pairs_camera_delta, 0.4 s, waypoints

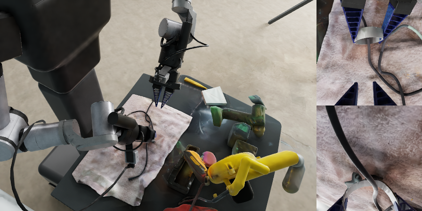R -36 121 883, 41 29 86, -90 0 43, 52. L 4 -1 875, -25 95 18, -93 -29 22, 19. Camera 804, 0 -62 -79

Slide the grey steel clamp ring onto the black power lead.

R: position x=+0 y=-1 z=+1 rotation rx=+0.6 ry=-0.1 rz=+0.7 grip=-41 | L: position x=+4 y=-7 z=+1 rotation rx=+0.0 ry=+0.0 rz=-0.1 grip=+1
